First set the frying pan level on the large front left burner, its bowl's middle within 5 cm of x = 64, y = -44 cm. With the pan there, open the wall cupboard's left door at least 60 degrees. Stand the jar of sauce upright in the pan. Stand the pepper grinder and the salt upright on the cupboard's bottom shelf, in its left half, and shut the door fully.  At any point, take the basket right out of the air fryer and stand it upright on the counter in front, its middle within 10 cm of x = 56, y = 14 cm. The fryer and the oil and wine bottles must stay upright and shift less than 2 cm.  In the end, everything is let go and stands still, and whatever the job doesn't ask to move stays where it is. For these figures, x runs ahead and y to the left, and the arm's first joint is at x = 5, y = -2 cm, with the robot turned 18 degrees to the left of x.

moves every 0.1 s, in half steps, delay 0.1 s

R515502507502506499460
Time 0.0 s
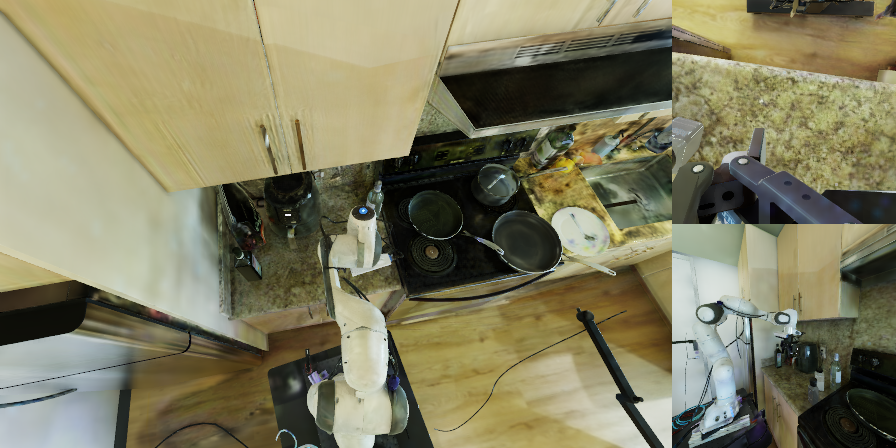C563 R519790343499599483405493470088e515711234

R530502512504512499460
R561506527506524498460
R586508537509534497468
R615510552511546494477
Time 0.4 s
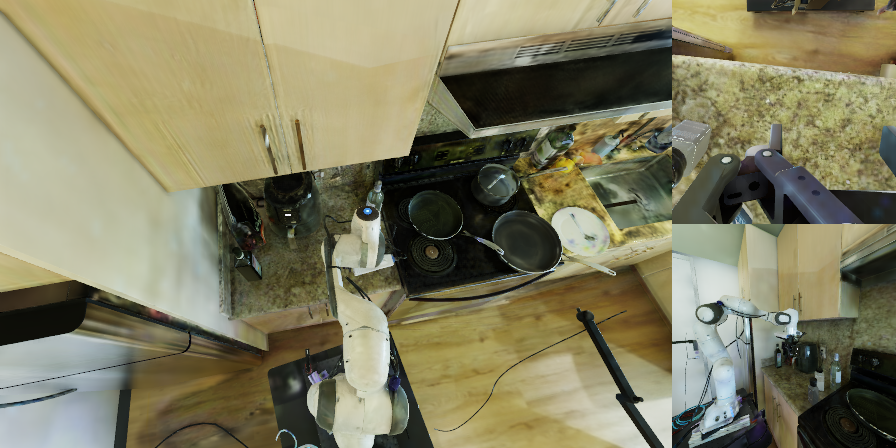C563 R523790344498599485403494475063e516711235

R633508560512554493486
R647508570512558493495
R653510574512560493500
R652516578513562495500
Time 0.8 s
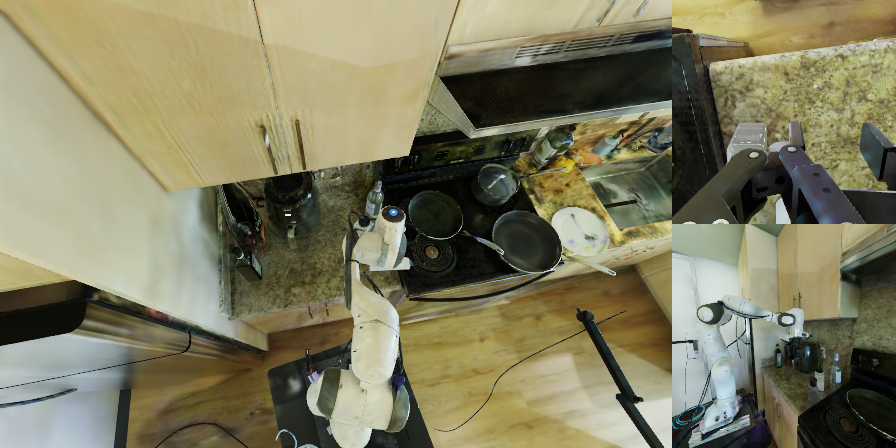C563 R543792351497600492400497500044e516711240

R651518581512564498500
R649524582511564502500
R652526583512564504500
R655530586513564506500
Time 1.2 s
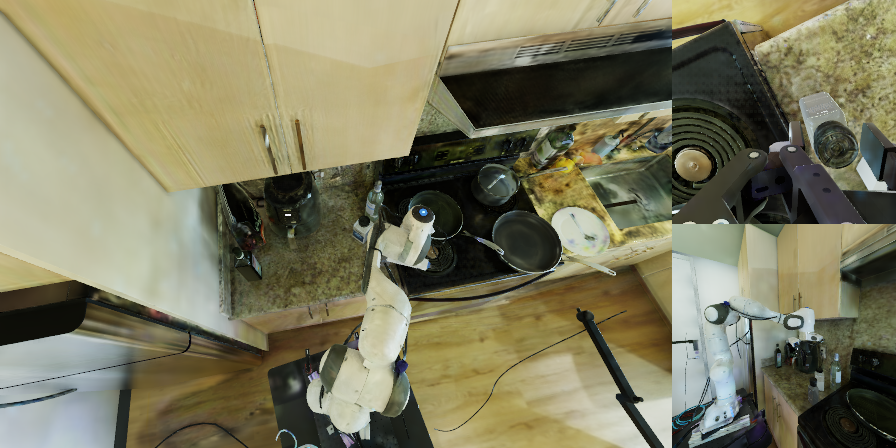C563 R565796359496600500405496530044e518713251

R657534585512564509500
R660538586512564510500
R660540588510562511500
R662544587511560513500
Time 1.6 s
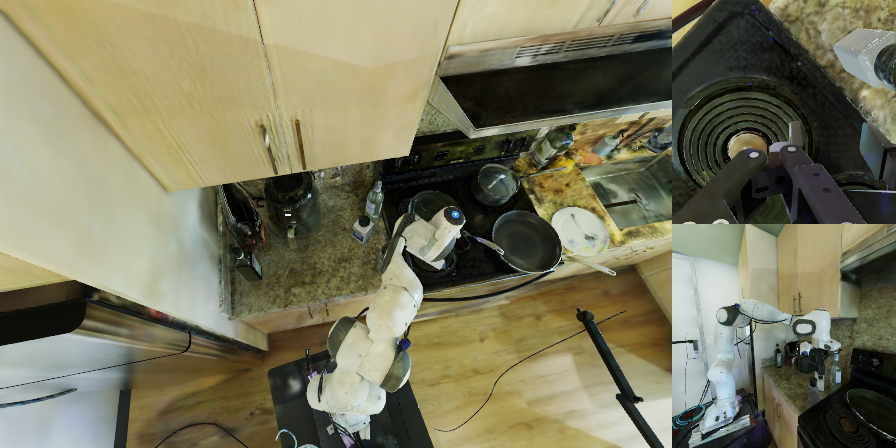C563 R587801368491599509419488558044e522717266

R663548589512560515500
R658552587511558517500
R654552582511556517500
R638550575509550520500
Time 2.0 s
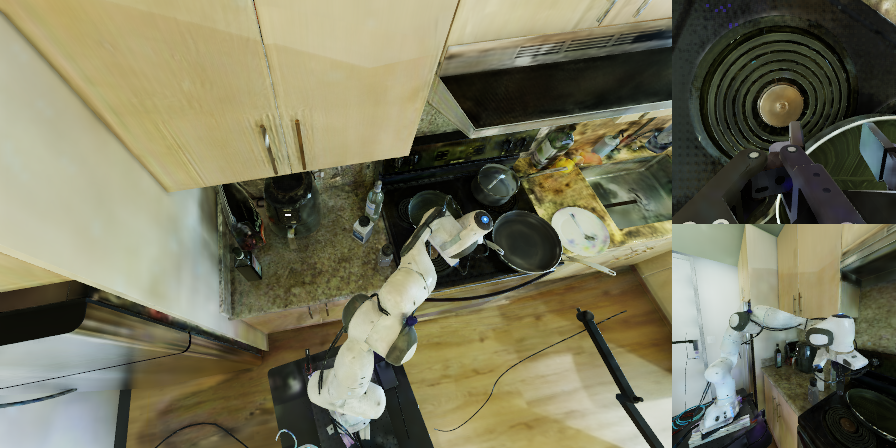C563 R610809378488597520442477578044e532728282

R625544573509546520500
R603536565509538518500
R585526558506532515500
R562516547504522511500
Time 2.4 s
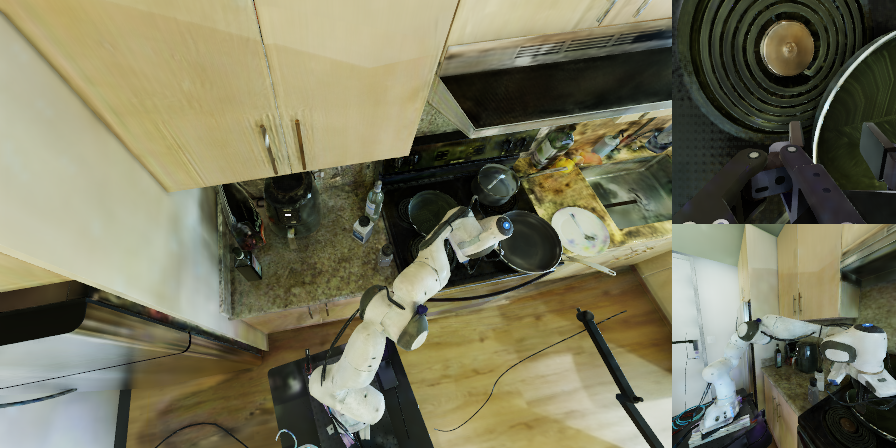C563 R628816386485595528463469588044e544742291

R544508539503516509500
R526500531503510508500
R515496522502506506500
R508492516502504506500
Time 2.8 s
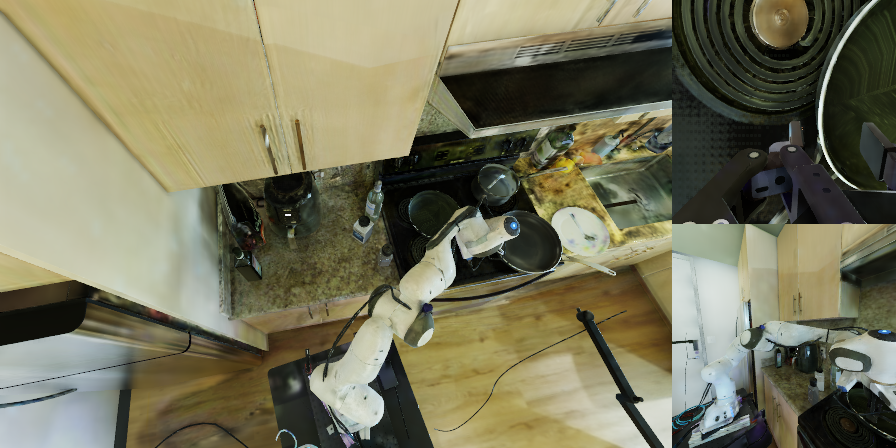C563 R634819390484594530471467590044e551750294

R502490512502504506500
R502492510502504506500
R501492508
R502494506
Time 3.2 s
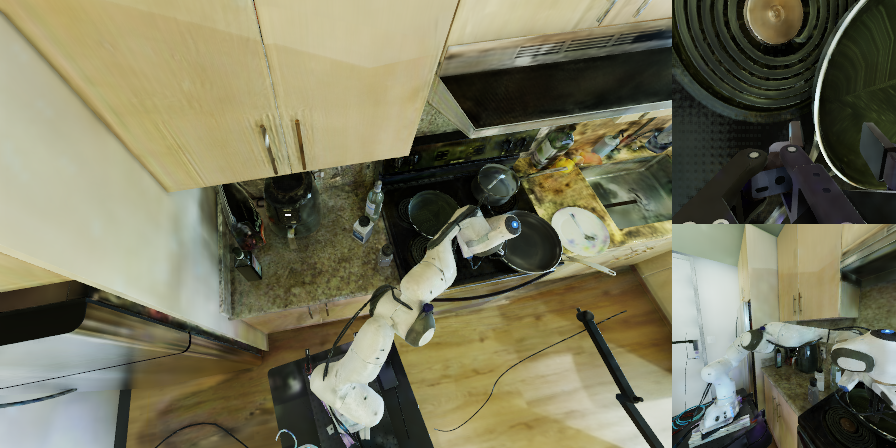C563 R635819391484594530472466590044e552752294

R501498504
hold
hold
hold
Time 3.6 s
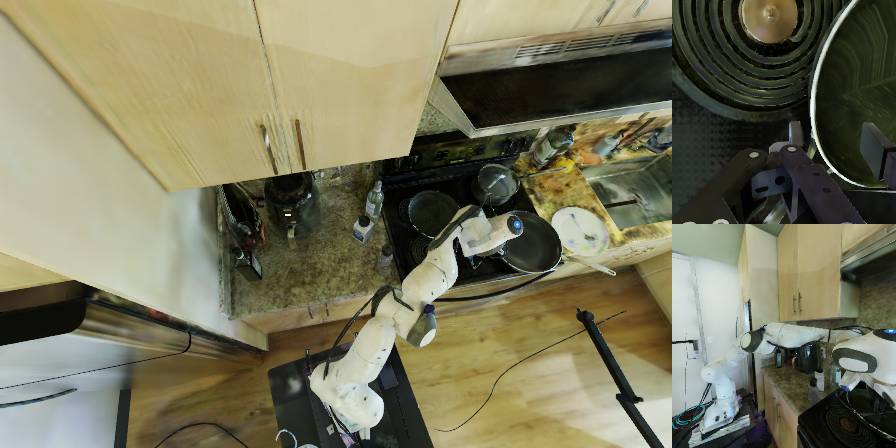C563 R635818391483593531474465590044e553753294

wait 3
R497514503
R495528508
R491554516
R490576525
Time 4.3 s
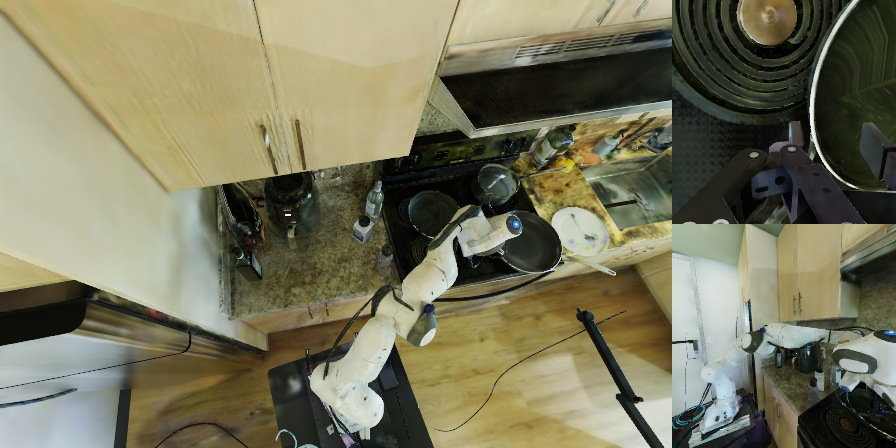C563 R634820392482593531474465590044e553754295

R491590529
R490596531
R490590529
R489582528502500495500
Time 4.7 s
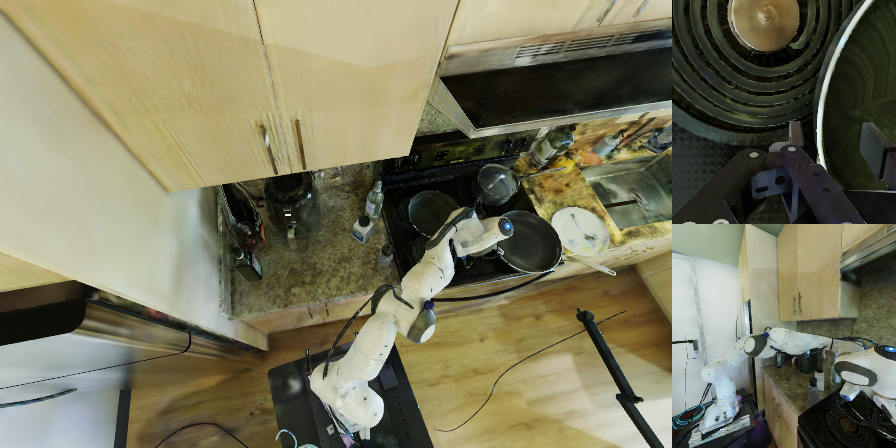C563 R632832396481593531475465590044e554759297

R491566522502498493500
R494556517502498493500
R496534512502498495500
R500518506
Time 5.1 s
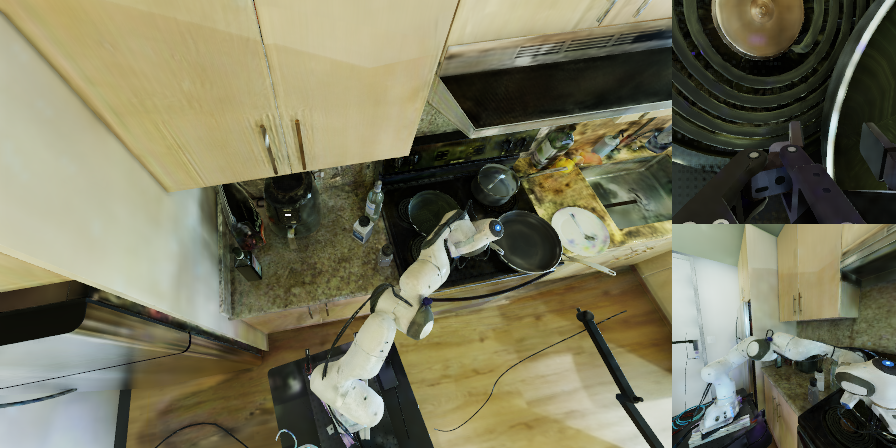C563 R631842399481593530475465590044e554763299

R501506502502498495500
R503502501502498495500
R503502501502498495500
R503502501502498495460
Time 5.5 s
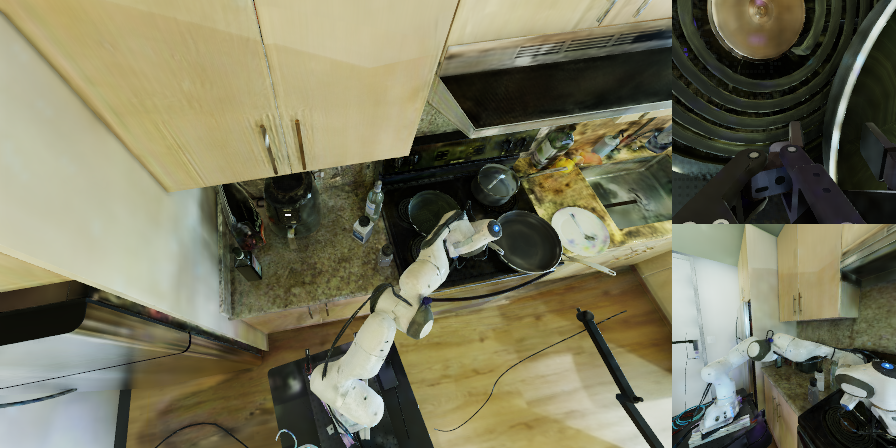C563 R630844400481593531475465590044e554764300

R500502500502498495460
R497502499500498496460
R496500495499498498469
R495496493500498500478
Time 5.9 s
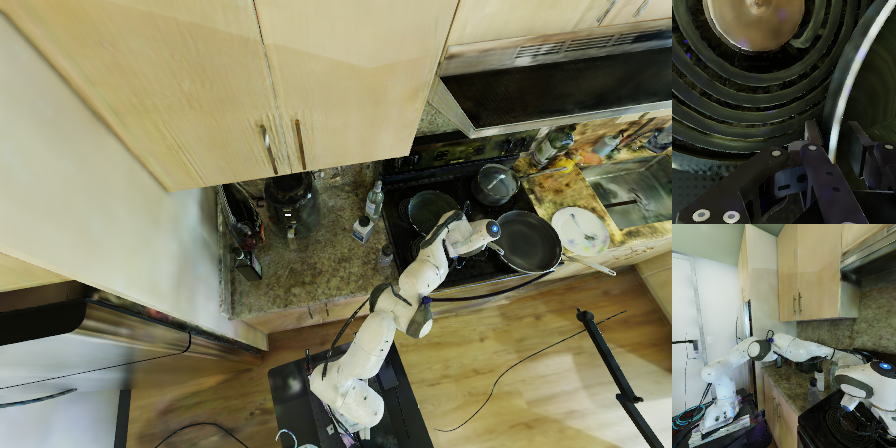C563 R631844401483593532474465590018e553764300

R499494492500500500486
R500490494500500500494
R500492496500500500494
R500492496500498500494
